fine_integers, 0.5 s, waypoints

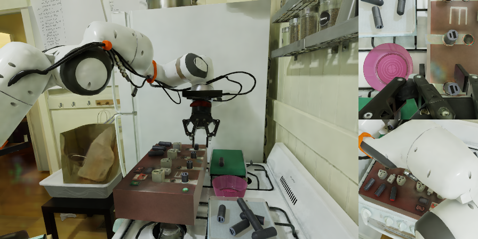R 626 114 177, -28 -41 -87, -83 56 0, 44. Camera 278 -530 420, 38 90 -20, 92 -39 -4
62559,11439,17734,12463,-23497,3281,4398

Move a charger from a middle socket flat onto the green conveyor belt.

57685,9396,17855,11715,-22010,4198,4357
